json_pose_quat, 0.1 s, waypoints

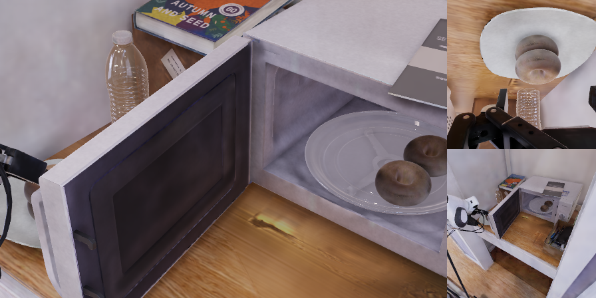R 538 301 113, 65 12 -75, -20 98 -1, 88. Camera 117 -334 641, 66 48 -57, 59 -81 0
{"arm": {"position": [0.538, 0.301, 0.113], "rotation": [0.352, -0.096, 0.931, 0.030], "gripper": 0.088}}

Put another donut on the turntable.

{"arm": {"position": [0.536, 0.300, 0.107], "rotation": [0.367, -0.087, 0.926, 0.035]}}
